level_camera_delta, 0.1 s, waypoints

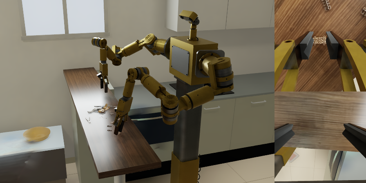R -257 791 2174, -2 100 -2, -39 1 92, 91. L -111 811 1552, -23 96 14, 52 0 86, 25. Camera 835, 0 34 94, 100 0 0

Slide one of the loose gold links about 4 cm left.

R500500500500500500500 L500495497500500501495
